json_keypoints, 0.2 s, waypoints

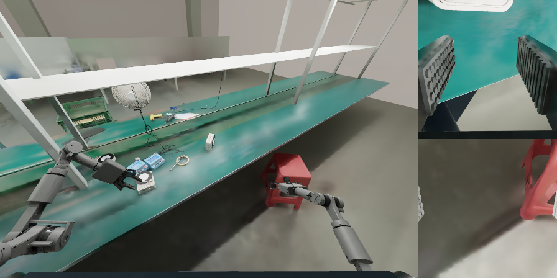R 589 -432 24, 72 1 -70, 1 -100 0, 81. L 521 395 120, 13 -55 -82, 53 -67 53, 44. Base. Camera 54 2 781, 79 0 -61, 0 -100 0
{"right": {"points": [503.3, -433.1, 108.0, 588.9, -381.9, 24.3, 590.1, -482.5, 24.6]}, "left": {"points": [505.6, 461.2, 219.0, 537.5, 373.8, 136.8, 503.9, 416.2, 103.3]}, "base": [0.0, 0.0, 0.000]}

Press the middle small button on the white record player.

{"right": {"points": [503.3, -432.9, 107.9, 588.9, -381.8, 24.3, 590.1, -482.4, 24.6]}, "left": {"points": [489.2, 472.8, 233.0, 529.3, 375.0, 159.0, 479.1, 438.2, 109.0]}}
